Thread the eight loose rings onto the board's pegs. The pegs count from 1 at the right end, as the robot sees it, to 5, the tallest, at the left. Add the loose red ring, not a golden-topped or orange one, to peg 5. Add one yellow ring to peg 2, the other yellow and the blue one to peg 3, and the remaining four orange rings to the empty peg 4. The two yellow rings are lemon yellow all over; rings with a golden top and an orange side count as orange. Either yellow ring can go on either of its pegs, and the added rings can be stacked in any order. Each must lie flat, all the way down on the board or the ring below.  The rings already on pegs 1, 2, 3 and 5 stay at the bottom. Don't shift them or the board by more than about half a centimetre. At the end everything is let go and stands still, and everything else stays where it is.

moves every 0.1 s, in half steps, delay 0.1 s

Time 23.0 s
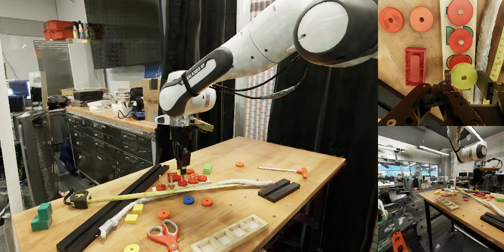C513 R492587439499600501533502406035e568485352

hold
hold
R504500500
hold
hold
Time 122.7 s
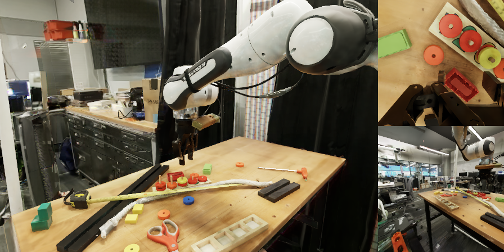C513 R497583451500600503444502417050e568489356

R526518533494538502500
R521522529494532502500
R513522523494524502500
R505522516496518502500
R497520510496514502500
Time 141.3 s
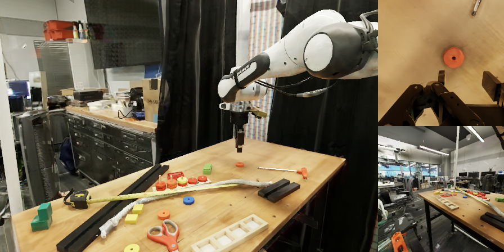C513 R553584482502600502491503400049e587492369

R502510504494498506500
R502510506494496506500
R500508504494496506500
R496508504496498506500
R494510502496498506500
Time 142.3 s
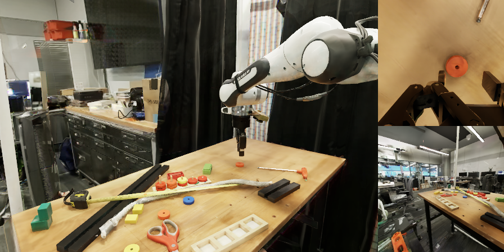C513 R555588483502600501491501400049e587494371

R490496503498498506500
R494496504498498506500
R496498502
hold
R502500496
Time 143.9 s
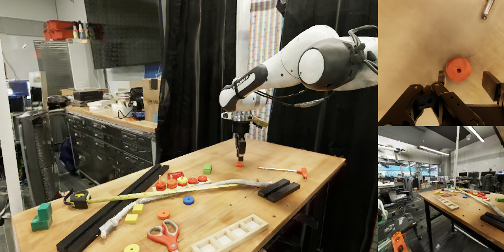C513 R555595483500600498492498400049e587498373

R500520502
R500520502
R500518502
R500518500
R500518500
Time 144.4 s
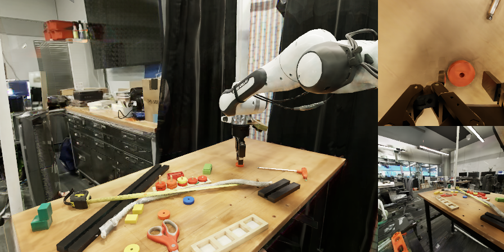C513 R555599484500600498492498400049e586499374

R500516500
R500514500
R500512500
R500510502
R500506502
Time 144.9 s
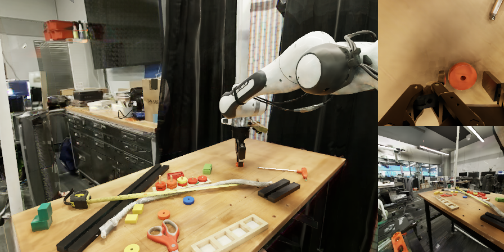C513 R555601484500600498492498400049e586500374

R498506500
R498504502
R498504500
hold
R500502496
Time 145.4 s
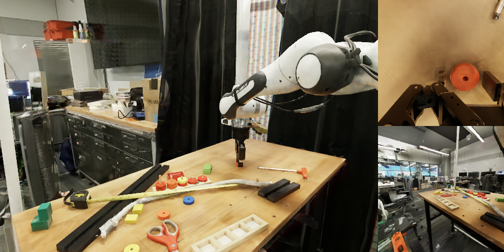C513 R555602484500600499492499400049e586500374

R500498494
R500494494
R500492494
R498492496
R500494498
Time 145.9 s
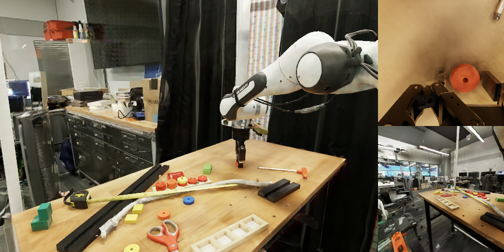C513 R555602484499600500492500400049e586499374

hold
hold
hold
R500504500500500500460
R498502500500500500460
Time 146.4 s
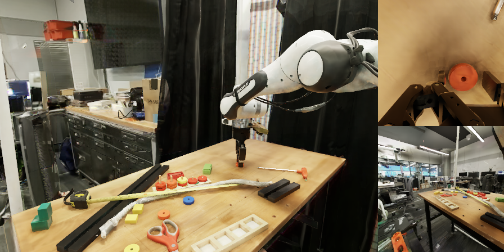C513 R555601484499600500492500400048e587499374

R498502500500500500460
R500502502500500500462
R500502502500500498465
R500502502500500498464
R500484502500500498465
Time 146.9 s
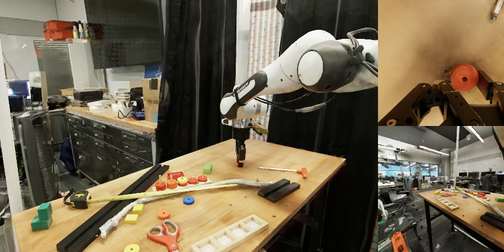C513 R555601483499600500492500400035e587498374

R500466502
R500434502
R500406500
R479388483
R458380466
R438406451
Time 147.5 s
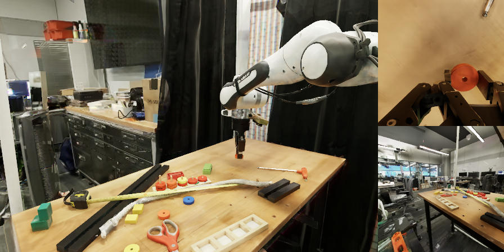C513 R553589484498600501493501400035e587495371

R427434442
R425462438496504496490
R450484449496504494490
R454492450496506494490
R454490450498506494490
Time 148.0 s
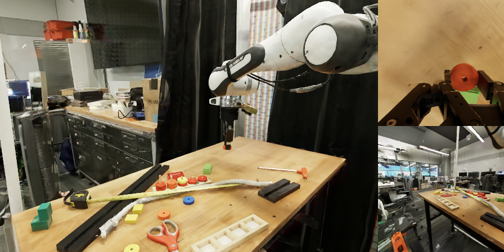C513 R538578475497600500495500400035e584489365

R445486443498506494490
R458486454500506494490
R454486454500506494490
R450490451500506494490
R441492447502506494490
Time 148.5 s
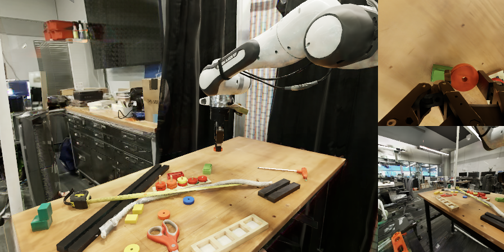C513 R527577467496600499495499400035e581486362

R456494460502506492490
R454494460502504492490
R450496459504506494490
R442496453504506494490
R458496464504506494490
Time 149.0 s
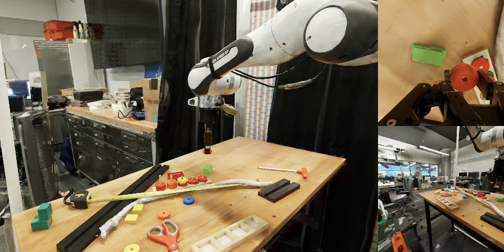C513 R515576458496600498495498400035e578485359

R454498464504504492490
R450500461504506494490
R440502457504506494490
R456502468504506494490
R452504468506506494490
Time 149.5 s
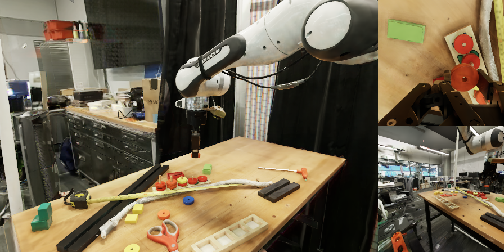C513 R504576449496600497495497400035e575484356

R450506465506506494490
R450508467504506494490
R442514463504504494490
R440518465504504494490
R453518476506506494490
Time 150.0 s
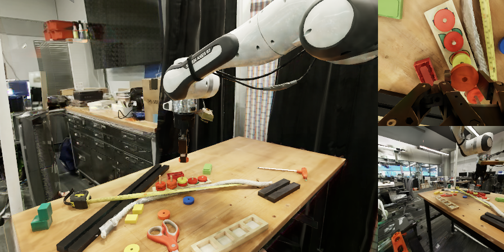C513 R493577441497600497495497400035e572484354

R459524484506506494490
R464528490506506494490
R470528494504506494490
R478524501504506496490
R484524505506506496490
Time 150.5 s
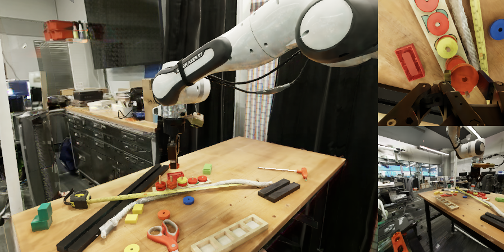C513 R485580435497600497495497400035e568485352

R488524509506506496490
R490524509506504496490
R492526508504504494490
R494522510504504494490
R494522510506504494490
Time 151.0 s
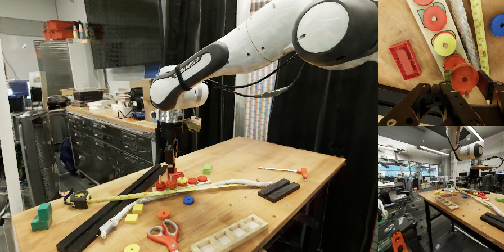C513 R483583434497600497495497400035e567486353

R495524512506506496490
R495520514506506496490
R497516512506506496490
R497512512504504496490
R499508512504504496490
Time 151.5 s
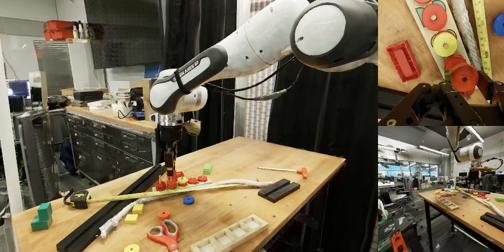C513 R483586434497600497494497400035e567487353

R499508512504504496490
R499508512504504496490
R497508510504504496490
R496506508
R496502506
R496498506
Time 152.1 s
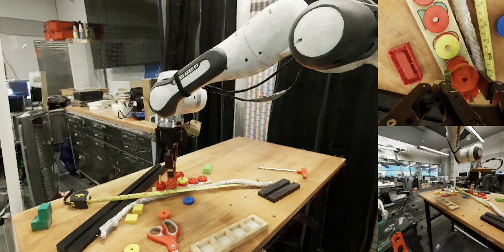C513 R483587434499600499493499400035e566488354

R498498506
R500498504
hold
hold
hold
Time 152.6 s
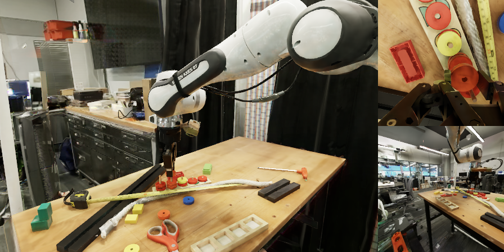C513 R482587435498600500492499400035e566488354

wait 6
R502504498
R502508496
R502508498
R502508498
R502506498
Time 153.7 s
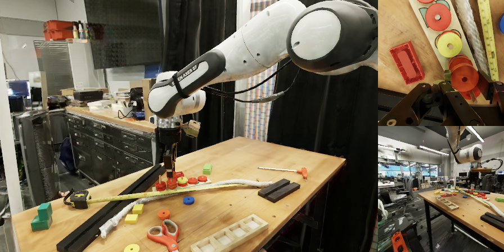C513 R482588435499600499492499400035e565489354

R502504498
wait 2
R500504498
R500504498
R500504498
R500504498
hold
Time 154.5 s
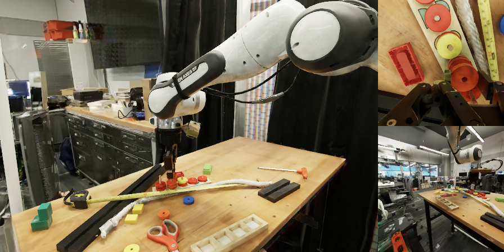C513 R483588435499600499492499400035e565489354

hold
R498502500
hold
R498502500
R500502500
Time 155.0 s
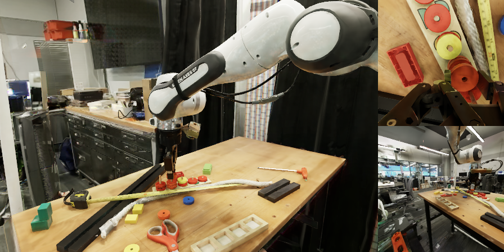C513 R483589435499600499492499400035e565489354

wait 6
R500502500
R500506500
R500508500
R500510500
R500510502
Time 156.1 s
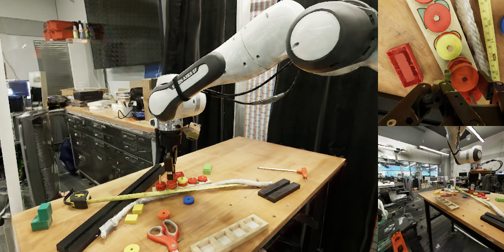C513 R483590435499600499492499400035e565489354

R500510502
R500510502
R500510504
R500510504
R500508504
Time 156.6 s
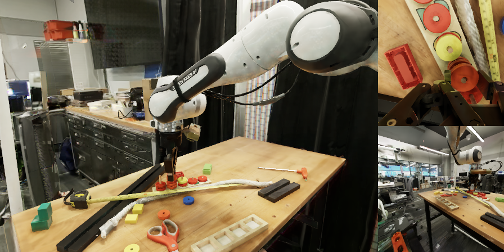C513 R483591435499600500492499400035e565489354

R500506504
R500506504
R500506504
R498506504
R498504504
R498502504
R498500504
R498498504
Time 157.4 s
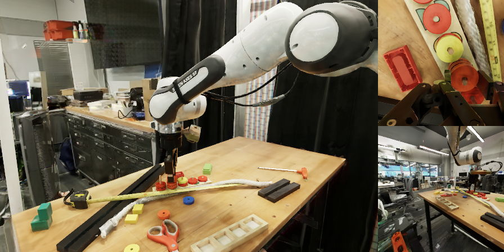C513 R483592435499600499492499400035e565489354

R498498504
R498498504
hold
hold
hold
hold
